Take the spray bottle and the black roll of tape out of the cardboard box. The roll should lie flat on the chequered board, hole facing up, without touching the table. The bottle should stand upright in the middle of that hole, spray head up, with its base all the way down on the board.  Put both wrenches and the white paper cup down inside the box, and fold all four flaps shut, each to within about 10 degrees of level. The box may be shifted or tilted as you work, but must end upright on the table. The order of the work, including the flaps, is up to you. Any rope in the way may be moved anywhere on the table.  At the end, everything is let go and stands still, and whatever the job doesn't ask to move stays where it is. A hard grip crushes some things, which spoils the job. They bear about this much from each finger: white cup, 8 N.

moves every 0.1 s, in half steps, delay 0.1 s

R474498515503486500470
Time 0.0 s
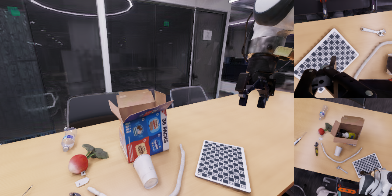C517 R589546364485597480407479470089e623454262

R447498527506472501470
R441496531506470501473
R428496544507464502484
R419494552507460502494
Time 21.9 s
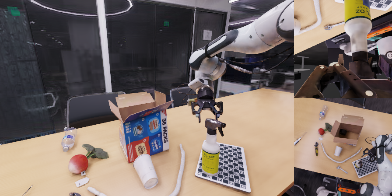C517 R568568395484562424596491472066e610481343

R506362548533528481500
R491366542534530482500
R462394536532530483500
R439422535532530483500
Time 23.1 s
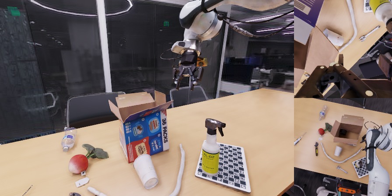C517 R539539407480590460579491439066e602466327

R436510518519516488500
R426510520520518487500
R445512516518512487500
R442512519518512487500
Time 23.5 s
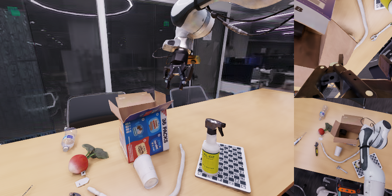C517 R528538408480593468574493433066e598466326

R438510524520514487500
R425508530522516486500
R442508526519512488500
R434506529519512488500
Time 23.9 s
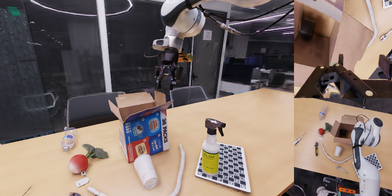C517 R518538408483596476569494428066e594466324

R428508534520514490500
R415508540522518489500
R431512538517514490500
R425514540517514490500
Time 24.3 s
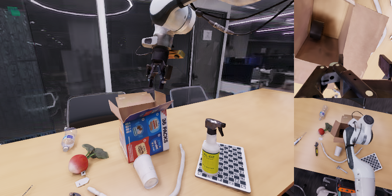C517 R507537409486598485564497423066e590467324

R421514544518514491500
R416514548520516490500
R429514545517514492500
R433514545515512494500
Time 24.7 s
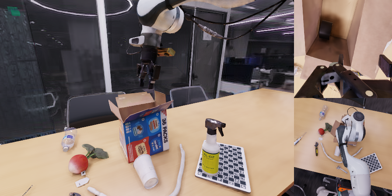C517 R497537410490599493560500420066e585470326

R443514545514512495500
R450514547514512495500
R457514542514510495500
R463516540511510494500
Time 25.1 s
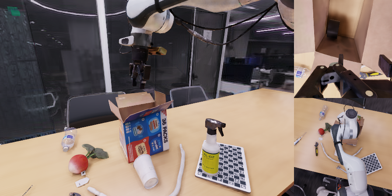C517 R489536412492600499556503417066e580473327

R470514537509508496500
R475514536509508496500
R479514533508506494500
R481516532508506494500
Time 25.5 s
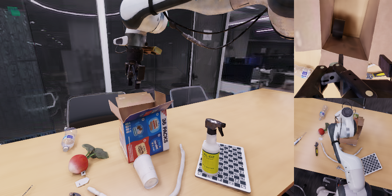C517 R485536413492600502554506416066e576476328

R481516529506506495500
R489516528504506495500
R496516528504506495500
R500516527504504495500
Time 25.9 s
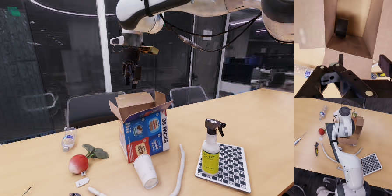C517 R482536413493600504553507416066e574478329

R505516526504504495500
R505516524502504496500
R505516524502504496500
R502516519
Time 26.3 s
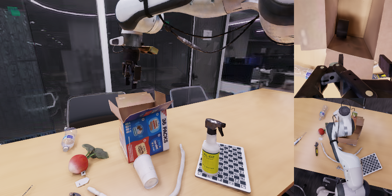C517 R482537415494600505553507415066e573479329

R500512513
R498506507
hold
R498494497
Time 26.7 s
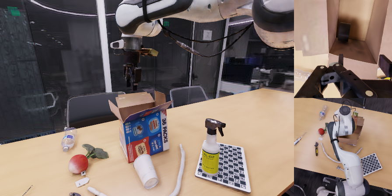C517 R482539417495600505552507415066e573481331

R499494496
R501496494
R502500496
R505500496
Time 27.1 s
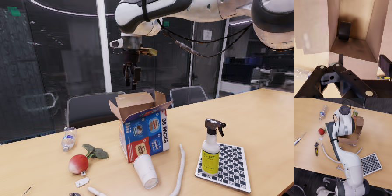C517 R482538417494600505552507415066e572481331

R506500498
R506502498
R506502498
R506502498
R506502498
R506500498
R504500499
R503498498
R500498497
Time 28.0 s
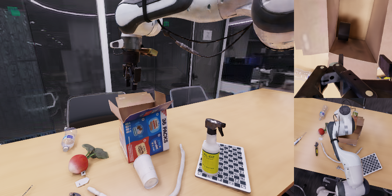C517 R482539417495600505552507415066e573481331

R500496497
hold
hold
hold
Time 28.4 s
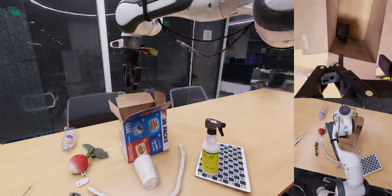C517 R483538416495600505552507415066e573480331

hold
R497502502
R497502502
R494532505502500503476
R493560508502500506476
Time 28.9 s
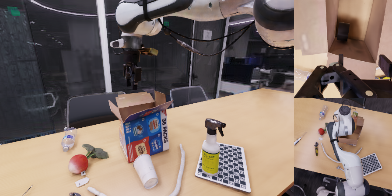C517 R482538417495600505552507415062e573480331

R493588508503498508480
R498576504502500506490
R498578501502500506500
R497576500503498508500
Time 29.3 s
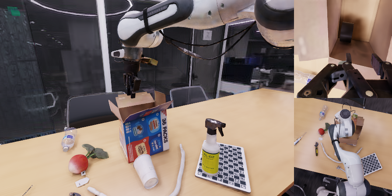C517 R481551418492599507552510415042e575480331

R496582501504498509500
R499564498503498508500
R499568498502498509500
R496572501502498509500
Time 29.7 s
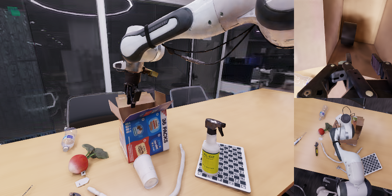C517 R481563419489599509552513415042e576480332

R492582503503496510500
R492568503502496509500
R488574507502494509500
R484580512502494509500
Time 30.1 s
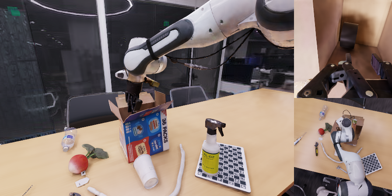C517 R481573418485598510552516416042e577481334

R479592516503492510500
R482576516502494509500
R483580518502494509500
R484574519503494508500
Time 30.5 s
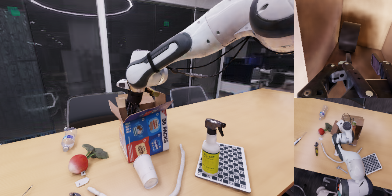C517 R479585419481598510552518417042e576484336

R484570519503494508500
R486562518502494506500
R486554518504494505500
R487546520504494505500
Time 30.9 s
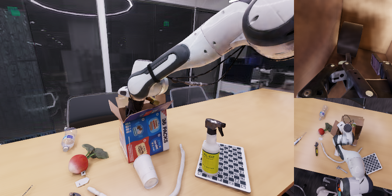C517 R478593419478597510553520418042e576487339

R489538518505494504500
R490534517505496504500
R493532518505496504500
R493530518504496502500
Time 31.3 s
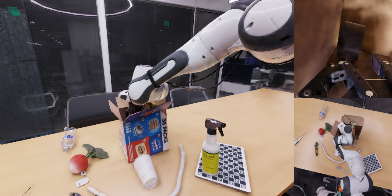C517 R477597419476597510553522418042e575490340

R493530518504496502500
R493530518506496501500
R493526518506496501500
R495520516504496499500
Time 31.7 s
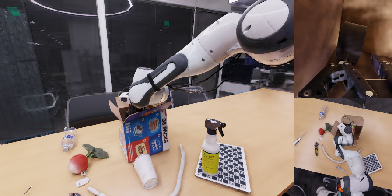C517 R477600420475596511553523419042e575491341

R495516516
R496512518
R496512518
R496512518
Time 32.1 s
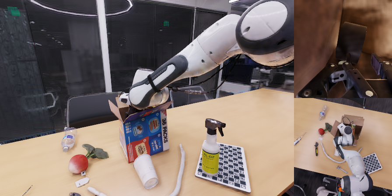C517 R477601420475596511554523419042e575491341

R495510516
R492508513
R490504510
R489500506
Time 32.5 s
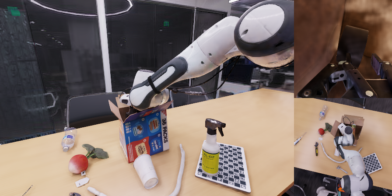C517 R477602421475596512555524420042e574492341

R494498502
R497498500
hold
R504500499
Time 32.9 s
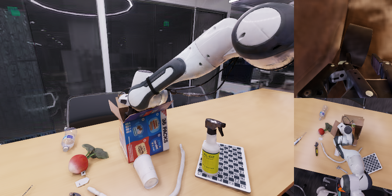C517 R476602422475596512555525420042e573493341

R504500499
R503500498
R502500496
R502500496
R502500496
R502500496
R502500496
R502500496
R502500496
R502500496
R502500496
hold
R496500505505500506500
R492500513511498512500
R492500513511498512500
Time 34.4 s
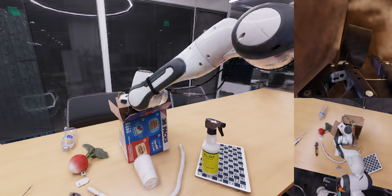C517 R476602422474596513555526420042e574493342

R495504516512498513500
R497506520514496512500
R498506521514496512500
R498510521514496512500
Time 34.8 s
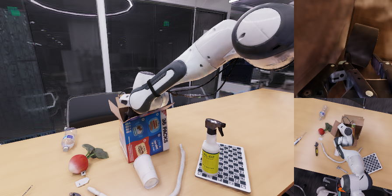C517 R474602424470594517553532422042e574494342

R497512522514496512500
R497514522514496509500
R499510518512496509500
R499506516509496506500
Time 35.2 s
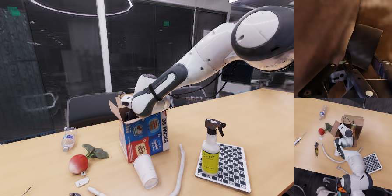C517 R474604426466592521553537423042e574494343

R501502512506496505500
R501500512505498504500
R501500512505498504460
R501500512505498504460
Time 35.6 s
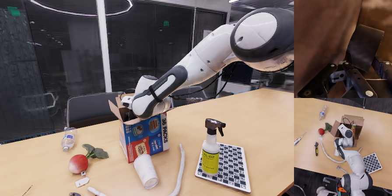C517 R473604426465591522553538424038e574495343

R503502508505498504462
R506508501503498500471
R506512495500498500474
R507514492499498498476
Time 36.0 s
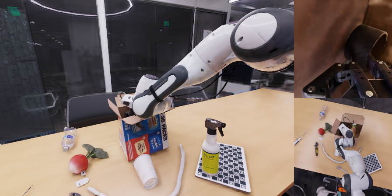C517 R473602428463590524552541425024e574495343

R507514492499498498476
R507514492499498498476
R507514492
R507514492
R507514492
R507514492
R507514492
R507514492
R507514492
R507514492
R507514492
R507514492
R507514492
R507514492
R508512491
R510510490496500498490
R510508487495500496490
R512504486494500495490
R514502485494500495490
R515500484492500493490
R516498481491500494490
R517496480490500493490
R519494478488500491490
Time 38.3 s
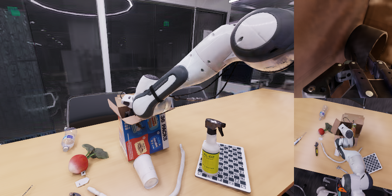C517 R473602428464590524552541425024e575495343

R519492478488500491490
R517490480490500493490
R516488481490500493480
R511484484492500496484
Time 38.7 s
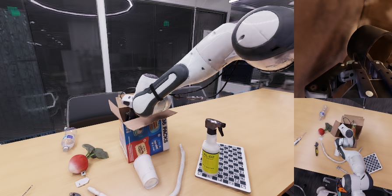C517 R475603427466592521554537424012e575494343

R508482487493500498488
R501474492497500500491
R498470494497500500491
R498470494498500501491
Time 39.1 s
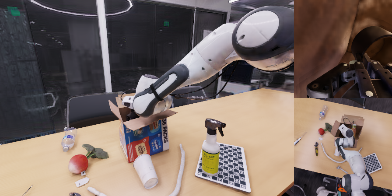C517 R476604426468593519555535424010e575494343

R498470494
R498472497
R500476497
R502486496
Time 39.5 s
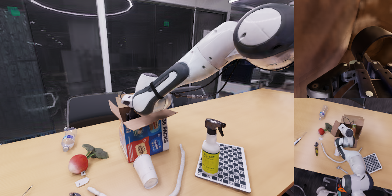C517 R475601425468593519555535424010e576493342

R502496496
R502504496
R502506499
R498504501
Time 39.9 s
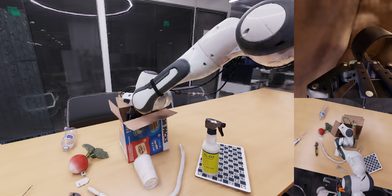C517 R476600424468593518555534424010e576492342

R498502504
R496500505
R496500505
R495500504
R495500504
R495500504
R495500504
R495500504
R495500504
R495500504
R497500502
R497502502
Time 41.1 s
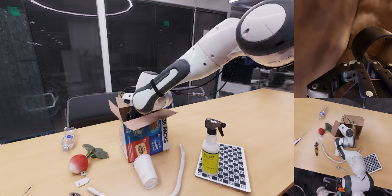C517 R476600425467593519554535424010e576491341

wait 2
R508464497492506493491
R518426491486514485491
R528386487481516477491
R534354482480516473491
R534332482483514473491
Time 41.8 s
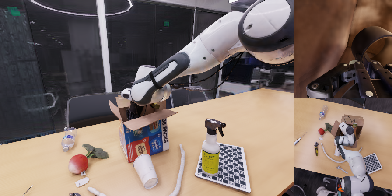C517 R477590425474596514553526419009e576488339

R534328485485510474491
R533332488488510481491
R531338492492510486491
R529344496494512492491
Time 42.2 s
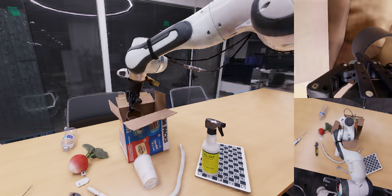C517 R480564423482598509553518417009e577481334

R529344496496512495491
R529346496498512497491
R532346493497512500491
R553370491493514498491
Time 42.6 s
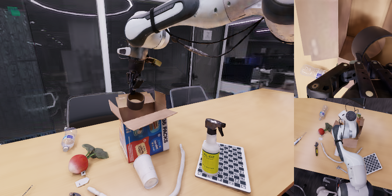C517 R483540424482598510551518416009e579477330

R572394489490514497491
R596438488488516494491
R612472489487516492491
R621494485486516491491
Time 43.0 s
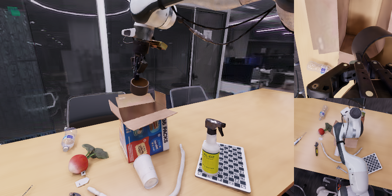C517 R491526423482598508546516413009e582472328

R626508479484514492491
R630512473484514489491
R632512469484512489491
R609510469488510491491
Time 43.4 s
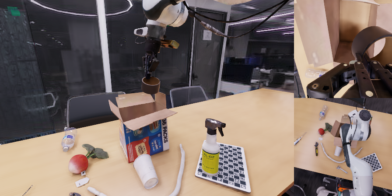C517 R505527424484599503541509409009e588469326

R608508467488510491491
R609510466488510491491
R618510465486512491491
R603508468487510492491
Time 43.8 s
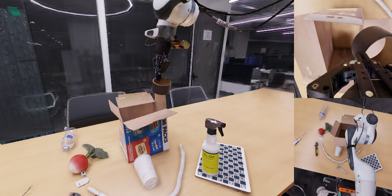C517 R517529422485599499538504407009e593465322

R606508468487510492491
R608508467487510492491
R617508466487510492491
R601506468487510492491
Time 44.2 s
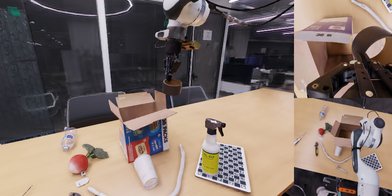C517 R530530421487599494534499406009e596462319

R602506466487510492491
R604506465487510492491
R613506464485510494491
R597504466488510494491
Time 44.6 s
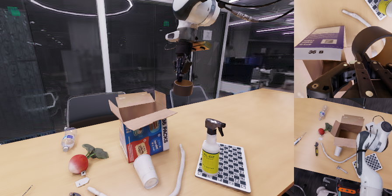C517 R542531420489599490530494405009e599461317

R599506466488510494491
R601510465488510494491
R607514463485510494491
R588510467486508495491
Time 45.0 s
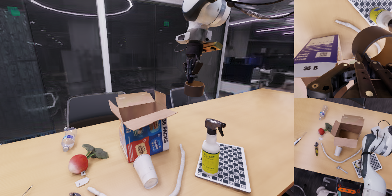C517 R555533419490599487526490404009e602459315

R588520467486510495491
R586528468486510495491
R588534464486510495491
R587548466486510495491
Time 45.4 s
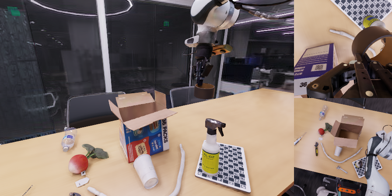C517 R566537418491598482522485404009e604459315

R585558467486510495491
R576564468489510496491
R565574474490508497491
R556582481493508498491
